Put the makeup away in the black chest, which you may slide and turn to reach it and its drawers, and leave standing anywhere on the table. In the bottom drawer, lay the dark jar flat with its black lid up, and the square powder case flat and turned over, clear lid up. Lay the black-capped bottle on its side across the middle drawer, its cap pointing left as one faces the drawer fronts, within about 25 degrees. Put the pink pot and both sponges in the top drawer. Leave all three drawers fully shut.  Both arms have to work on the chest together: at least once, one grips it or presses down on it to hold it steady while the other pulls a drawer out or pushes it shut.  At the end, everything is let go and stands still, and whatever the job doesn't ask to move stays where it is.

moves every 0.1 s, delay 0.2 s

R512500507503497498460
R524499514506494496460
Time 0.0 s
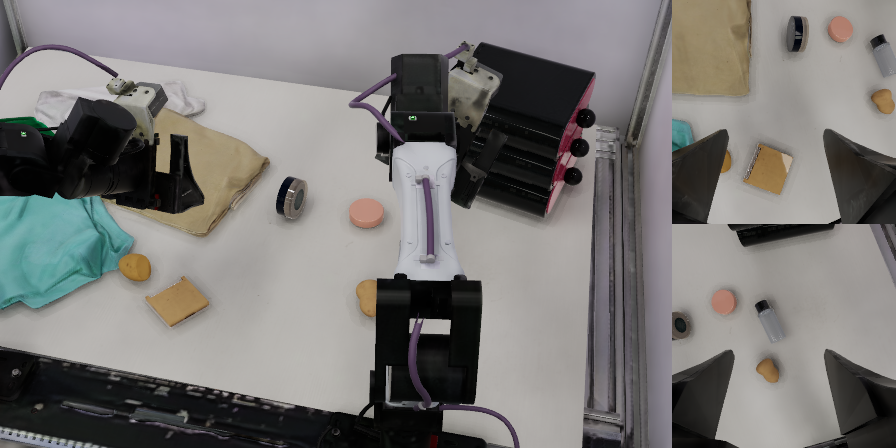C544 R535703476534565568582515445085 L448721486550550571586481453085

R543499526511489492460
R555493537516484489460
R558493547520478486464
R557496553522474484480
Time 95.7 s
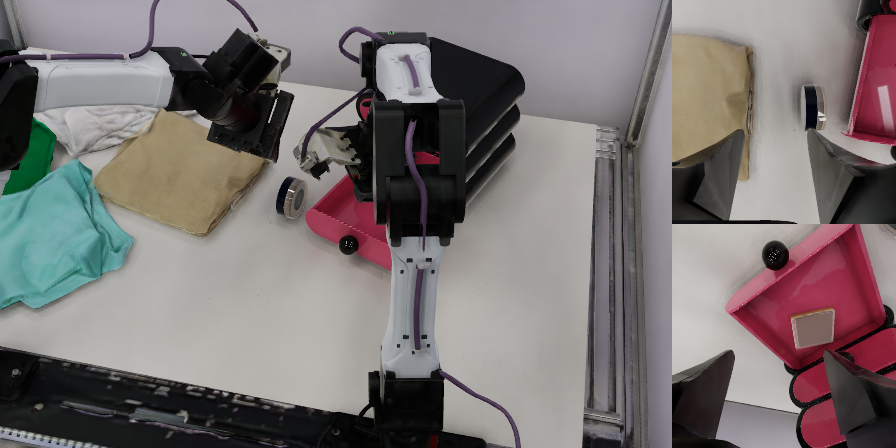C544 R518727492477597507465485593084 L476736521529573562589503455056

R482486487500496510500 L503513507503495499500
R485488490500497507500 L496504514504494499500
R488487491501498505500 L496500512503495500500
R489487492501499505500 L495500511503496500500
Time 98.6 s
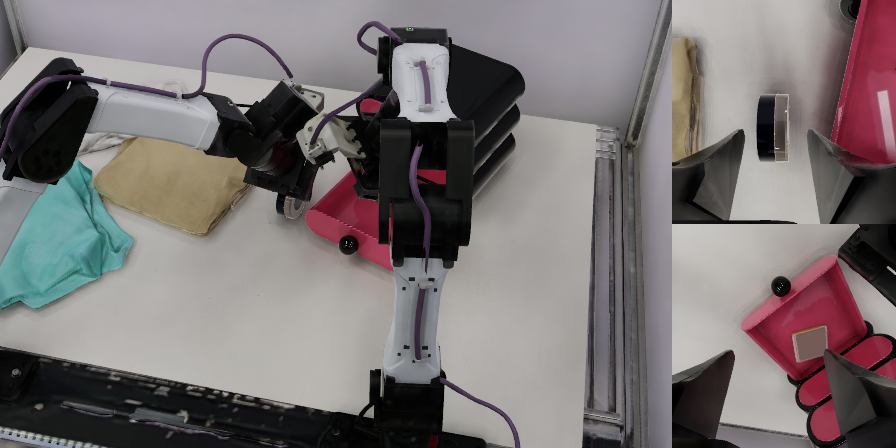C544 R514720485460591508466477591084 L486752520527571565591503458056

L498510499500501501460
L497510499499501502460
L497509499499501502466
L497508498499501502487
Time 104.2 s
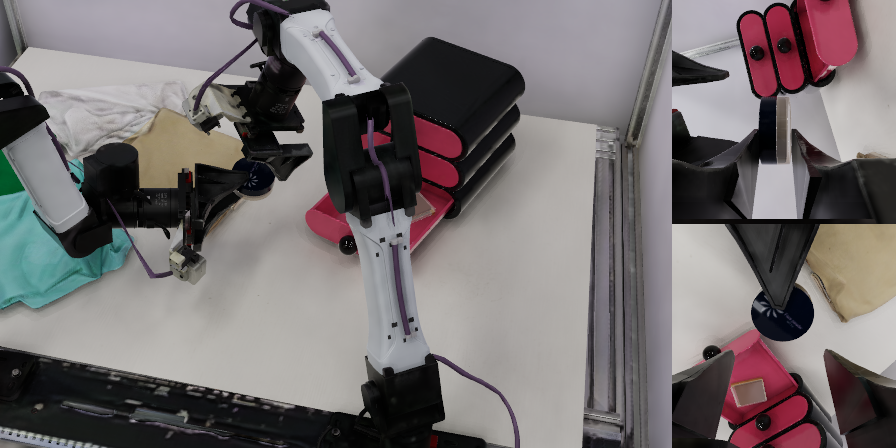C544 R476718501461592504458479588084 L470734502599512513486597522026

L500503500
L500503500
L500503500
hold
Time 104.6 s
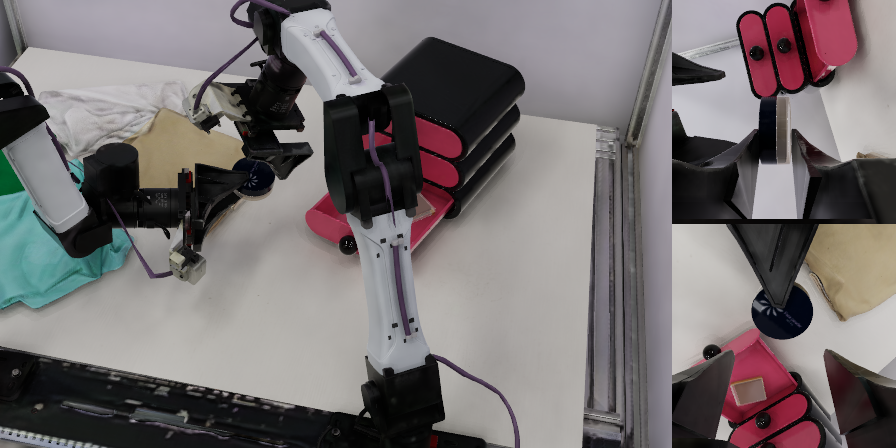C544 R476718501461592504458478588084 L470734502598512513486597522026

hold
hold
hold
hold
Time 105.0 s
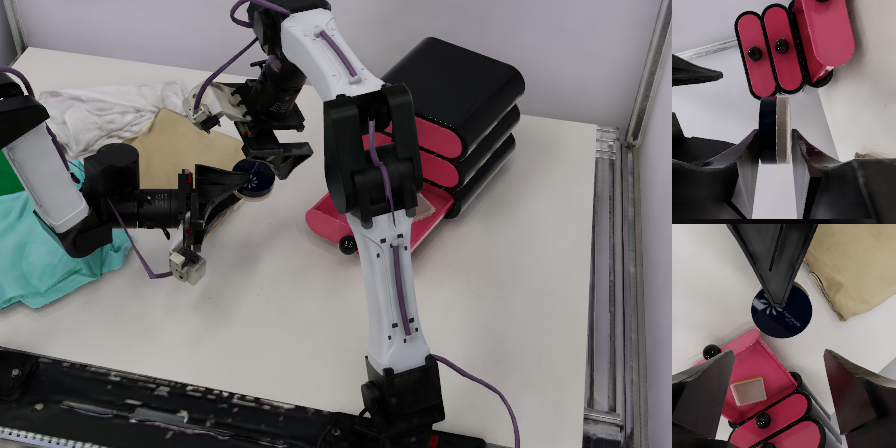C544 R476718501461592504458478588084 L470734501598513512485597521026

R497506504501500501500
R494510509502500501500
R490519512
R487524515503500502500
R487529513
R487532511500501501500
R486528509
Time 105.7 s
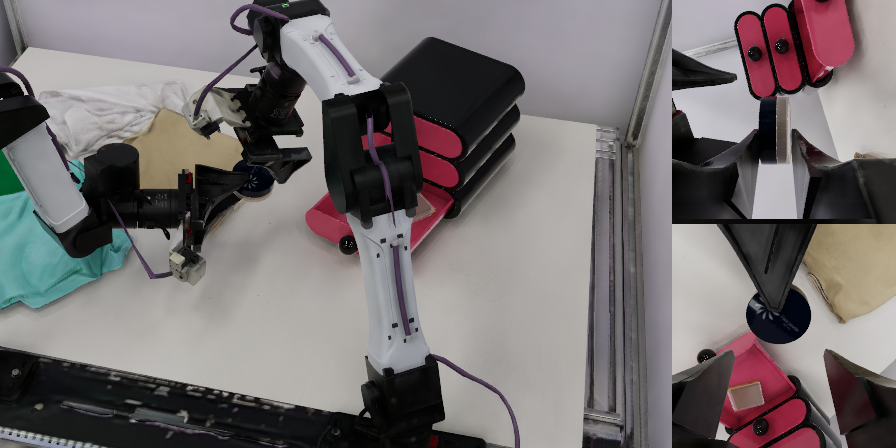C544 R476722503461592505458477588084 L470734501598513512485597521026

R486526508
R488525505499501500500
R490523503
R492518504
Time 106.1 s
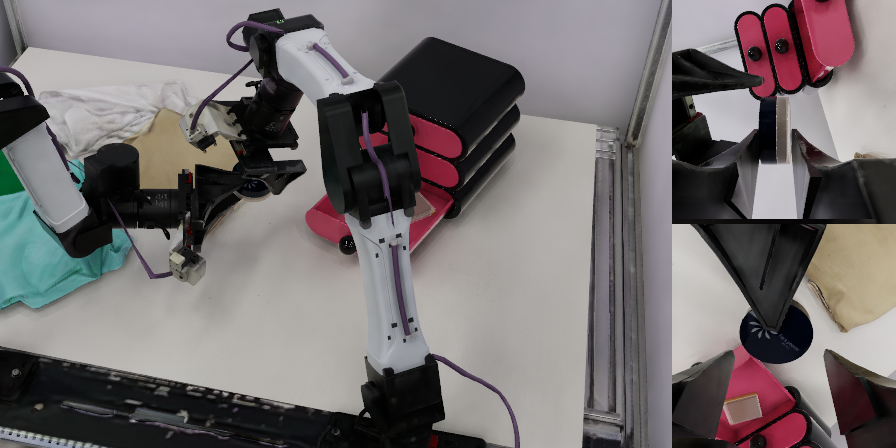C544 R473727503460592505458476588084 L470734501598513512485597521026

R494515504
R495512504
R496511504
R496511503
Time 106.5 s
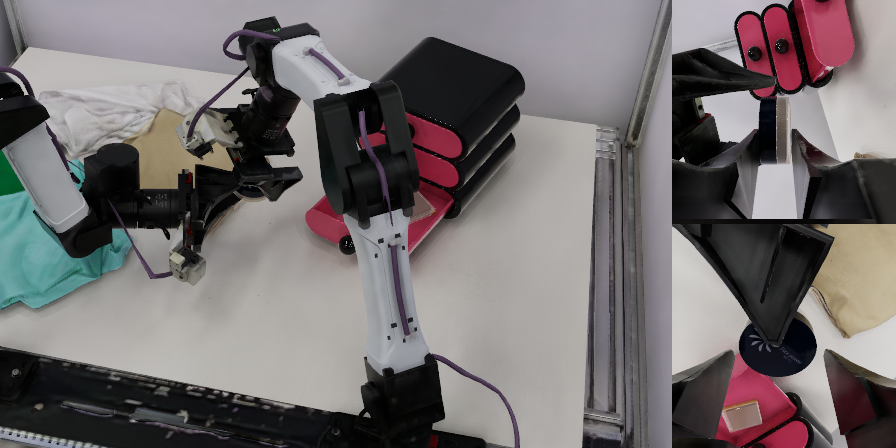C544 R472730503460591506458476588084 L470734501598513512485597521026

R496511503
R497508502
R499503501
hold
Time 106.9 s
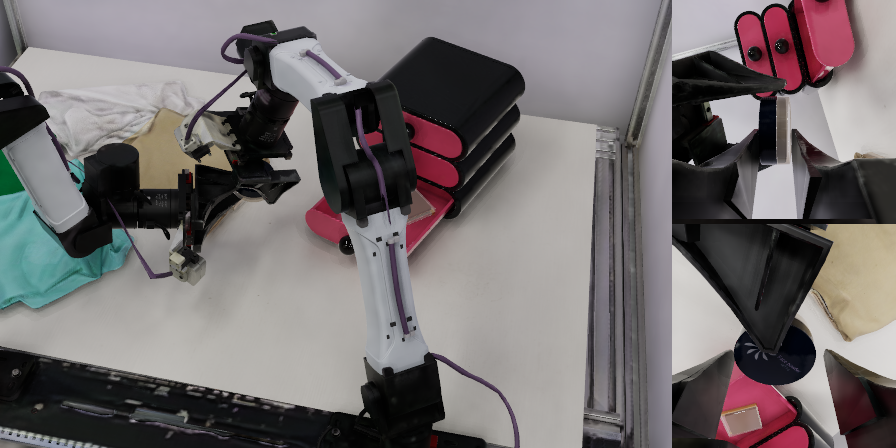C544 R471732504460592505459477588084 L470734501598513512485597521026

R501498500
hold
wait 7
R500498500500500500466
R500498500500500500466
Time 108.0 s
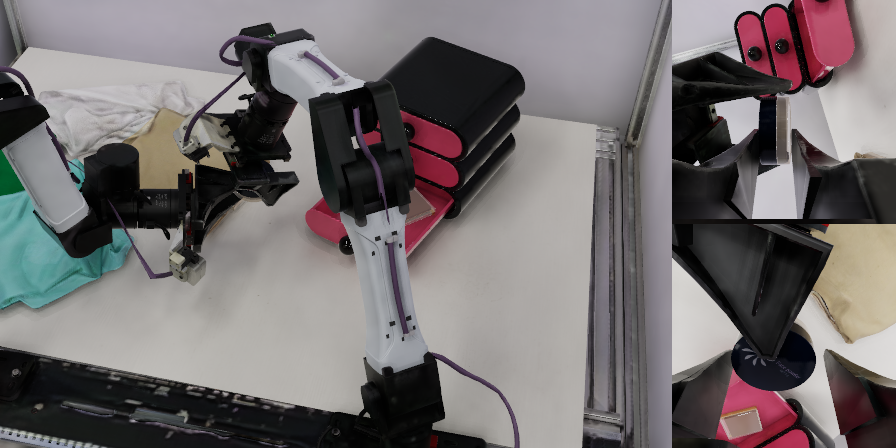C544 R471733504461592505459478588084 L470734501598513512485597521026

R500498499500499500475
R500498500500499500488
R499498500500499500488
R499498500500500500488
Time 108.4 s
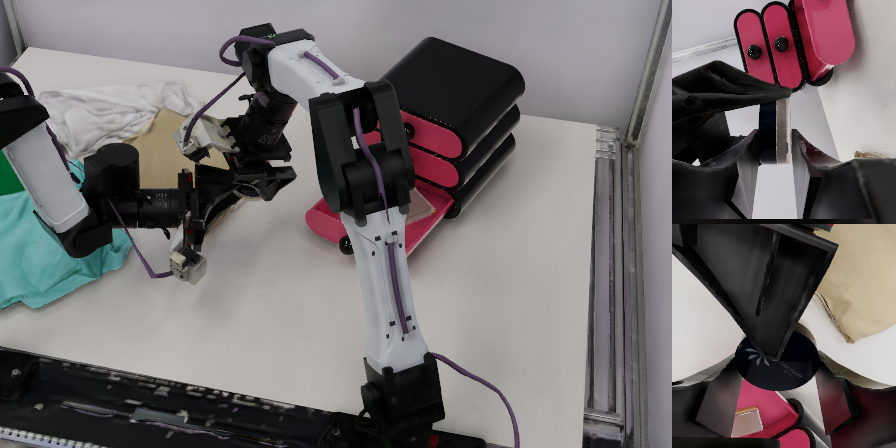C544 R471733504461592504459478588063 L470734502598512513485597521026

R499498500
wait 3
R500498501
hold
hold
L500502499
L500502499
L500502499
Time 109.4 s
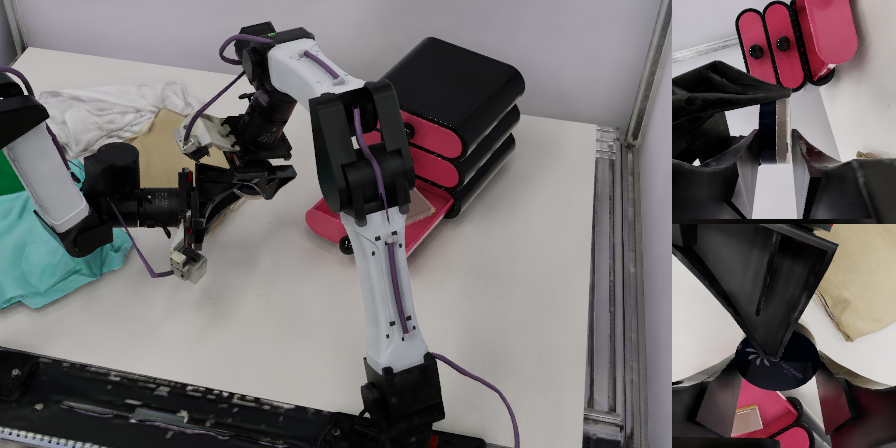C544 R471733504461592505459478588063 L470734502598512513485597522026

L500502499499501500521
L500502499499501500521
L500502499499500500519
L499502499
R499501501 L487501498
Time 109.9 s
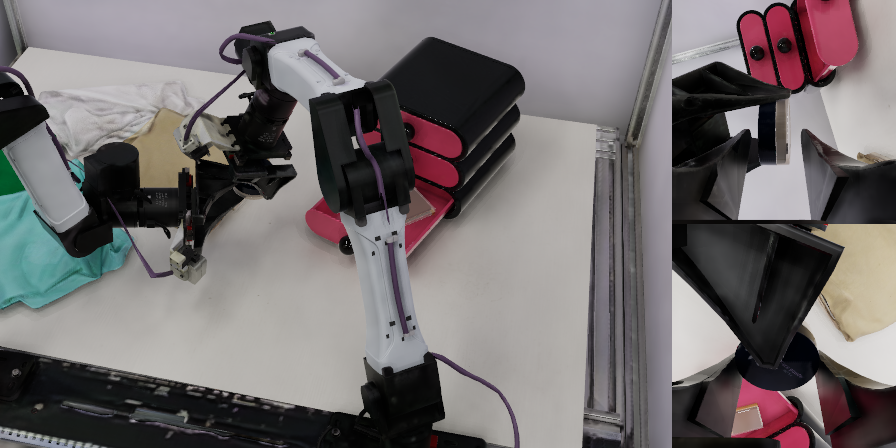C544 R471732504461592504459478588063 L470733502599512512486597522045

R499501500 L475499497
R507500502 L467499495492496499505
R515498503 L464494496486492497505
R535499504498500497490 L477491498477487494500
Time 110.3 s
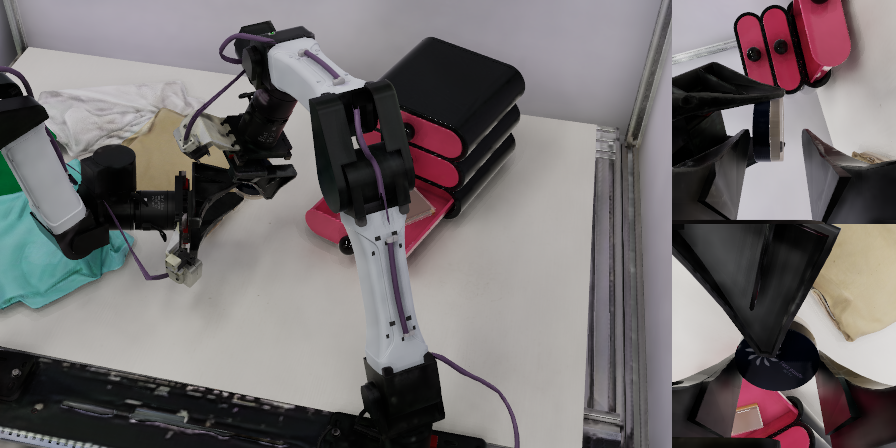C544 R471732504461592504459478588063 L467735501598513512485597520047

R555500504495501494490 L489494499469484493500
R570502502492502490490 L497500503463480493500
R578505501490502486490 L500508503458479494500
R580511497487501484490 L498510506457477495500
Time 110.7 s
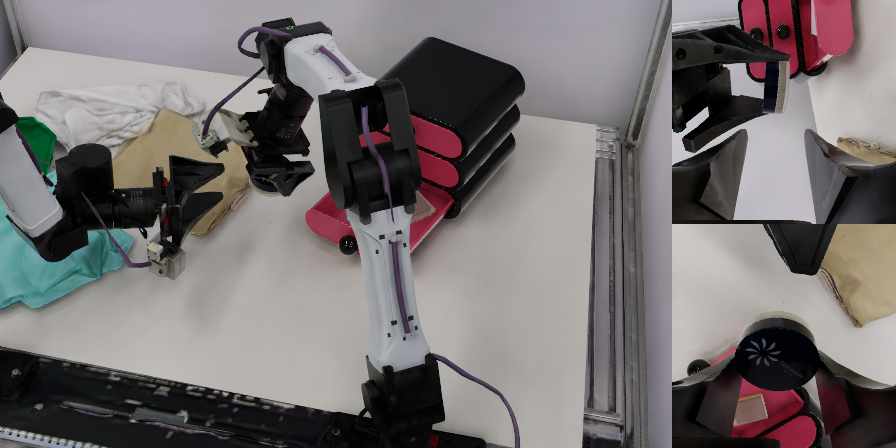C544 R481732506463593504461481590063 L462731499598510518489599503051

R581514493485500482490 L497509510456475495500
R561520490488499485490 L498505512457474494500
R542524488490498488490 L499504511458474493500
R520519488494496492490 L499506510457474494500
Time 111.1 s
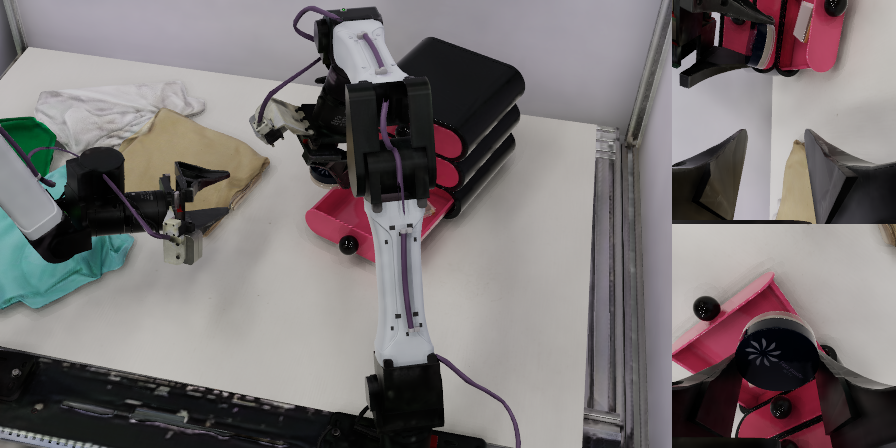C544 R503733510473596498464492593063 L464733497595515529495594465051

R509515488494496494490 L498509507457475494500
R506512490495497496490 L498507507457475494500
R505510491496497496490 L497506506458475494500
R505509491496498496490 L498506504458475494500
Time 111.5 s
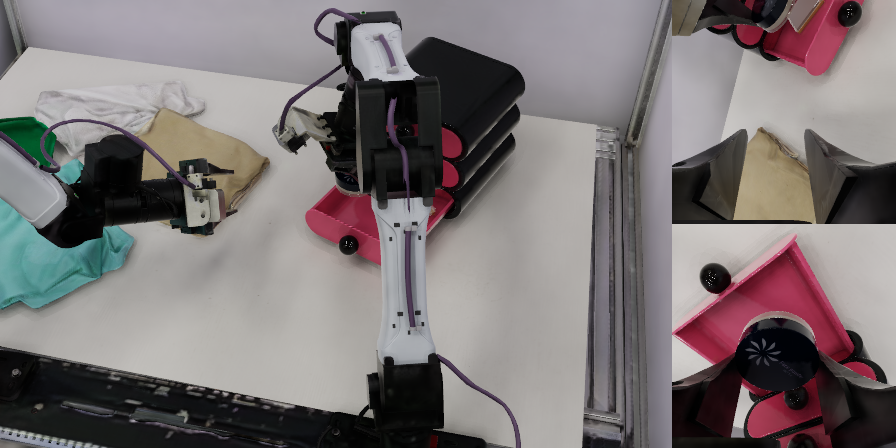C544 R509736509478597495464497593063 L466734498589523540510575434051

R505509491496498496490 L498506502458476494500
R504508492496498497490 L498505501458476494500
R502505495497499498490 L498505500458476494500
R501503496 L498505499461477495500
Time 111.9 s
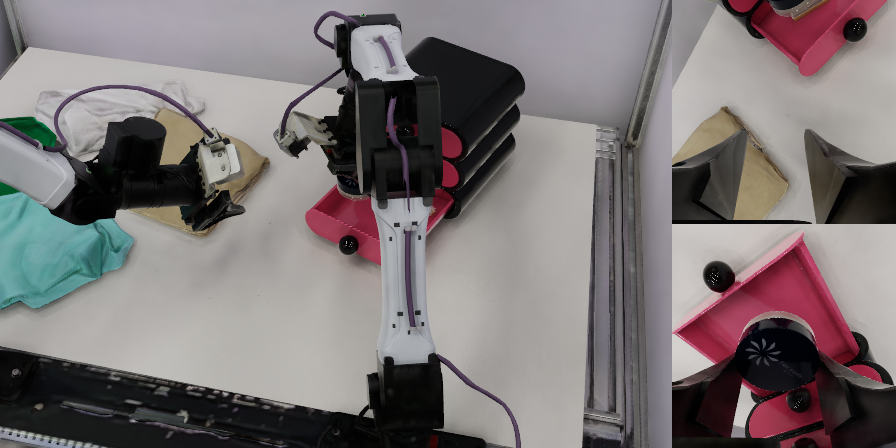C544 R510737508480598493463499593063 L468735499582535545528545415051

R500502496 L497507498464479496500
R500500497 L494509499474483498500
R500500498 L492511501483488500500
L491511503490491501500
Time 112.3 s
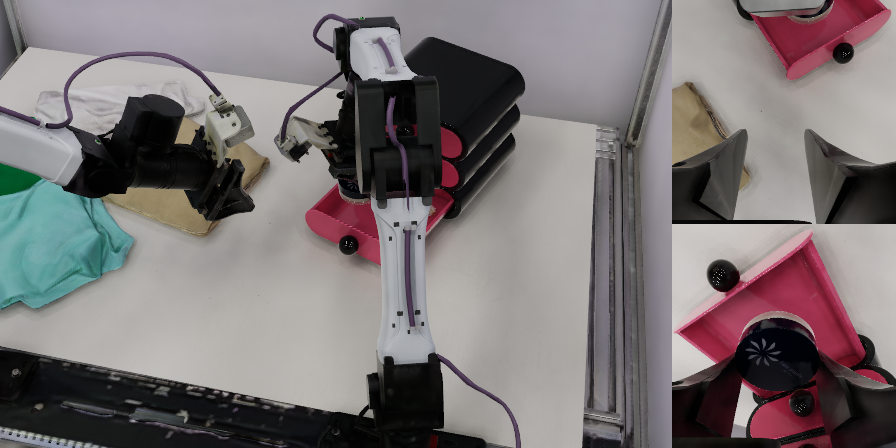C544 R511739508482598491462501593063 L470734497577545545544512411051

L493506506495493501500
L494504507497494501500
L495502507498495501500
L496501507499496501500
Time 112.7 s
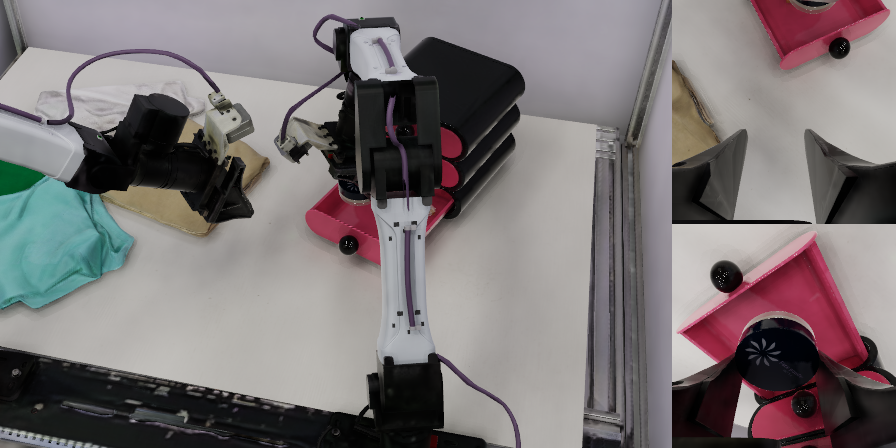C544 R511739507482598490462502593063 L469736496575550544549503413051

L498499506500497501500
L500498504
L500498502
hold
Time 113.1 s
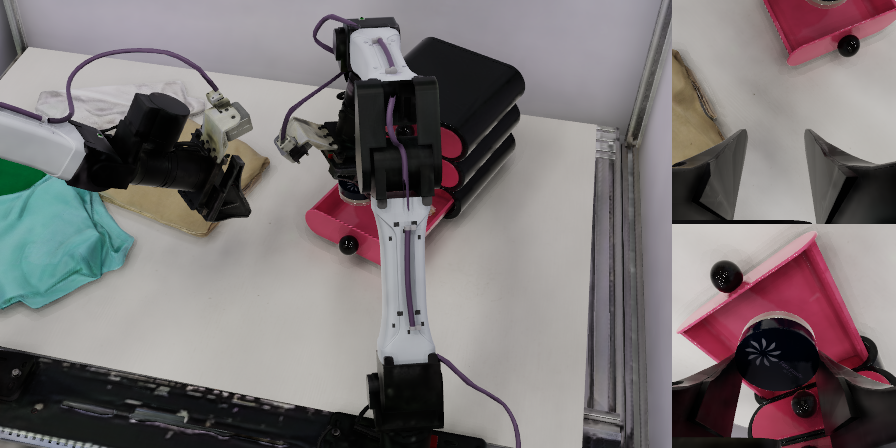C544 R511739507482598490462502593063 L468737498572552546552502415051

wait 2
R499509500
R499518499
R499529499499500504490
R498534503500500507490
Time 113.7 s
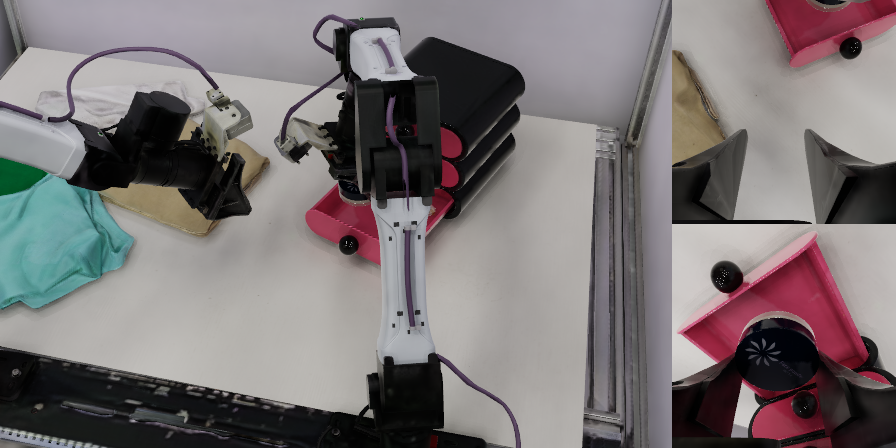C544 R511740506482598489462503593063 L468736498572552546553502415051

R497530508501500510490
R496528509501500511490
R498521509502500509490
R498516508502500506490
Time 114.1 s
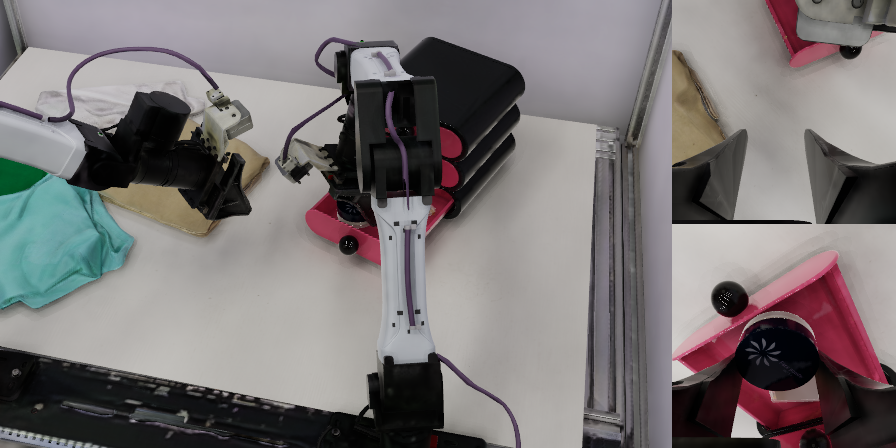C544 R510749504478596485461506592063 L468736498572552546553502415051

R497509507503500504490
R497505507503500503490
R498503505502500503514
R498502504502500503513
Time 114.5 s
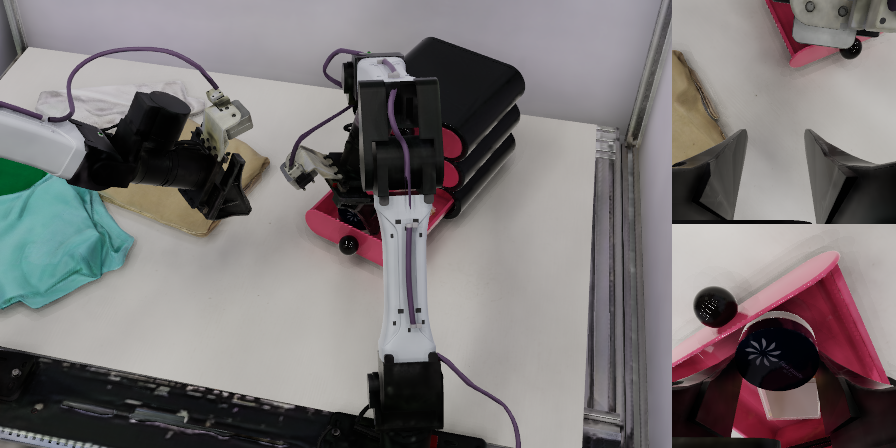C544 R510753505475596485462504592063 L468736498572552546553502415051

R498502503501500503512
R498502503501500503500
R499489503502500500500
R500476502503500497500
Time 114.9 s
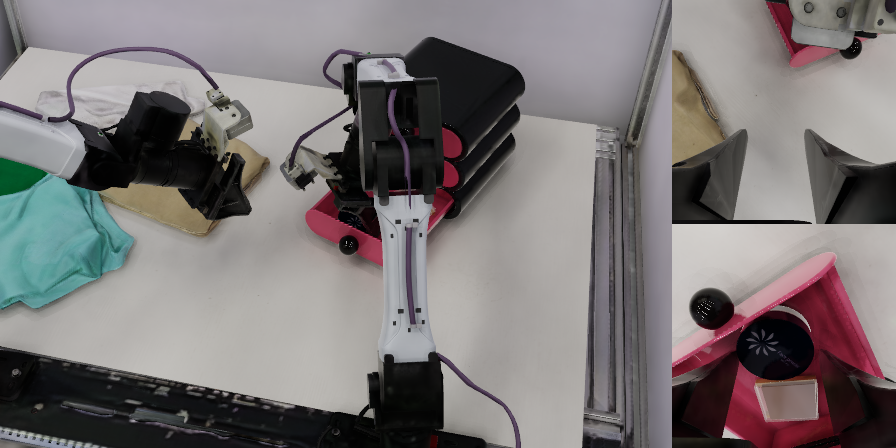C544 R510753506474595486461503592075 L468736498572552546553502415051

R501457502504502494500
R502439502505503492500
R503425503507514496500
R501418498507524501500
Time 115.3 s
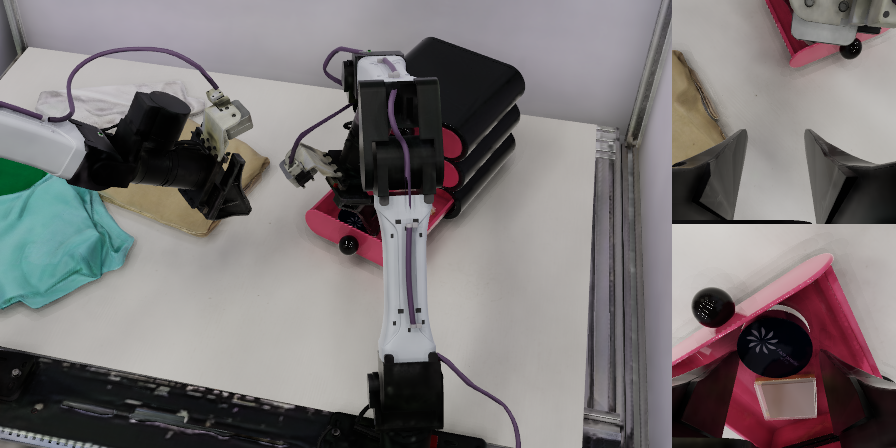C544 R510751506474595486461503592075 L468736498572552546553502415051

R501418494506534506500
R499420493505539511500
R499423494505542514500
R499425494505543516500
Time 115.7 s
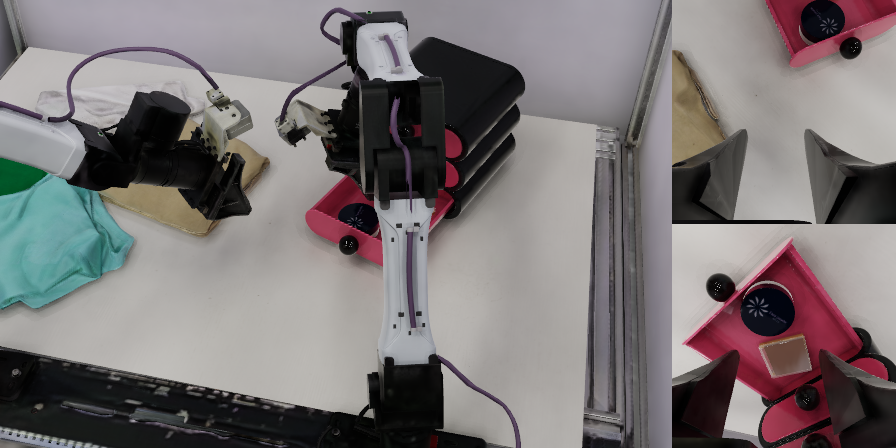C544 R509733508472596497478497598075 L468736498572552546553502415051

R500420494505543516460
R500413495506543516460
R509415502507543514466
R518423506507543513493
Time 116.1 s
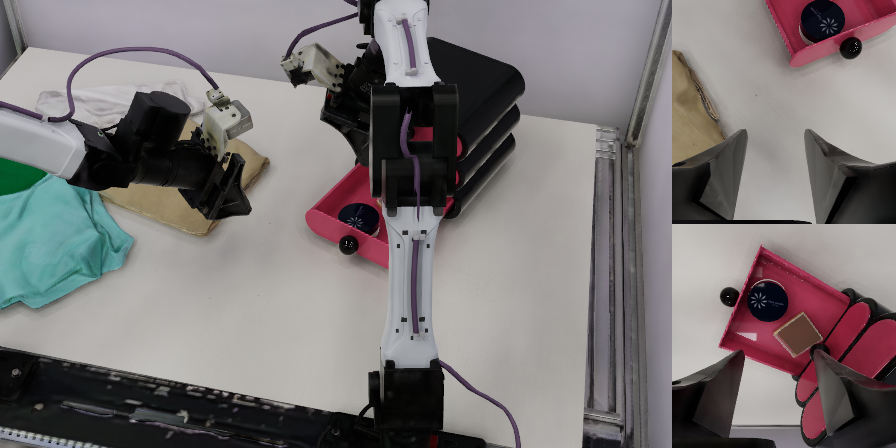C544 R510715508462592513517493598052 L468736498572552546553503415051

R531448515506543513500
R540473523504544513500
R546498534503544513500
R549507546506544512500
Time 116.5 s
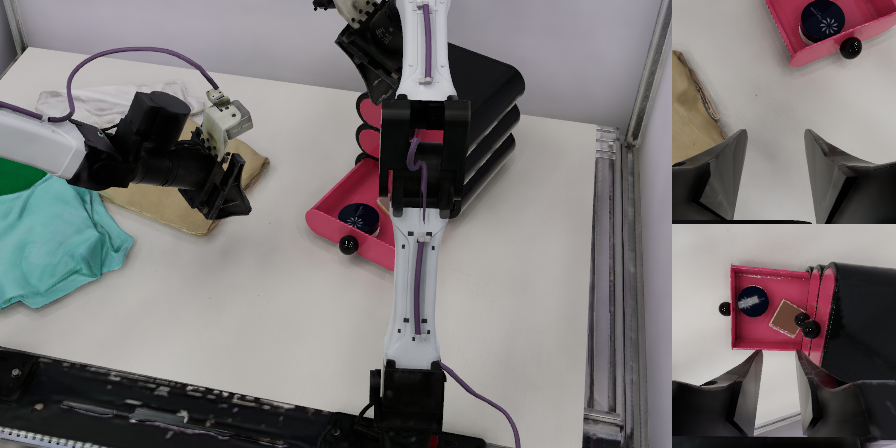C544 R517695511462586535554490584031 L468736498572552546553503415051

R550513554508543511500
R553513560509544510500
R554513560510543508500
R554514559511542507500
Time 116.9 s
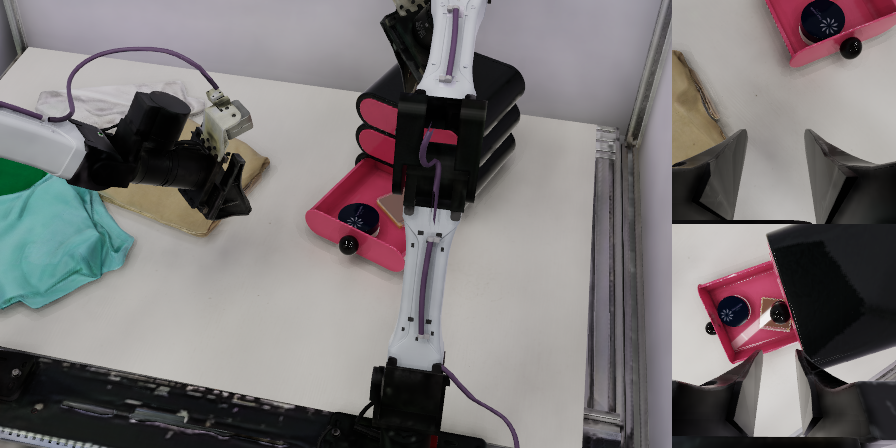C544 R530699520469582548583498556031 L468736498572552546553503415051

R540514544510532504500 L514504495503496497500
R526514531510522502500 L528508491506492494500
R514505521509513500500 L548515483510485490500
R509493517509509498500 L562522477511481486500
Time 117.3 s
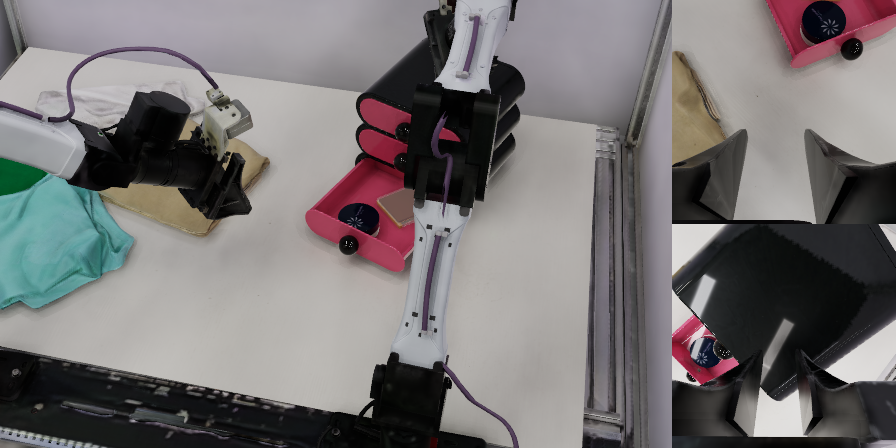C544 R543709532481579558597504526031 L469736498572550548554504416051

R508488512508507498500 L566522479513475483500
R507491509506506497500 L568511487515471479500
R507496507506505497500 L567500496516470475500
R506501505505505497500 L562496501516471473500
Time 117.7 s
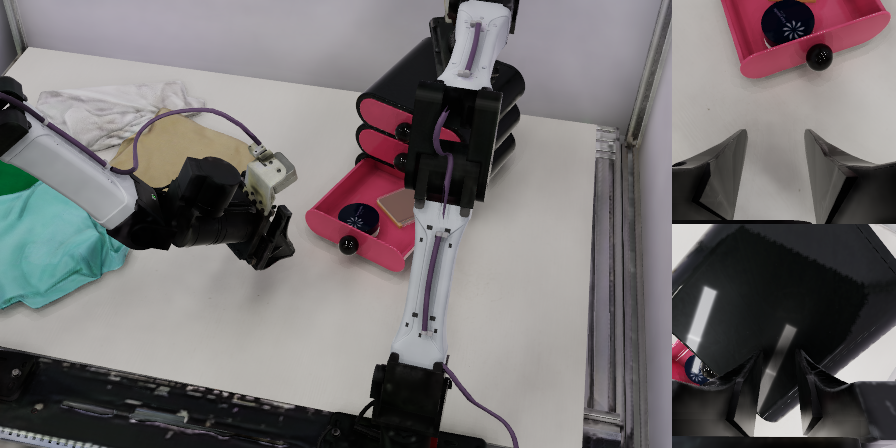C544 R544712535484577561598504521031 L486749487568543559561511421051

R506505503503505498500 L539502508511478479500
R506509503502505498500 L520510512506484485500
R506512502501505499500 L505504511503489490500
R505514500500505499500 L503495508502493491500
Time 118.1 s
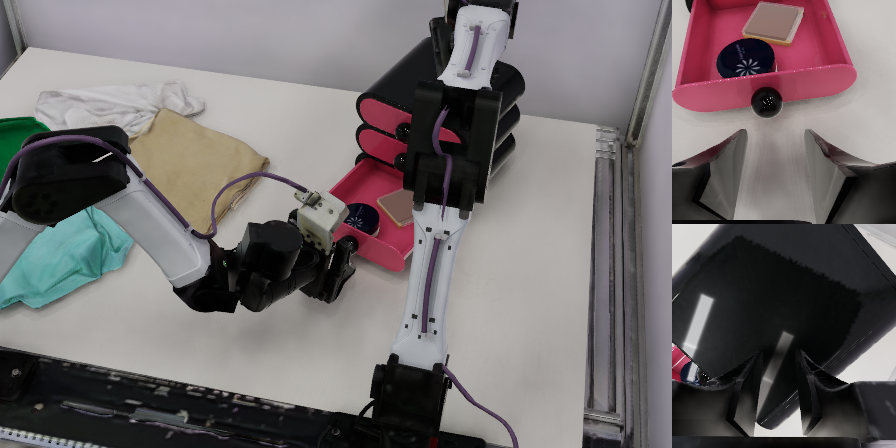C544 R544712536484575565598502521031 L505755486561523576576510436051

R505514499498505499500 L503491506501495492500
R505514499497505500500 L503492504500496494500
R505514498496505500500 L503496503500497496500
R504514498496505500500 L502497503500497497500
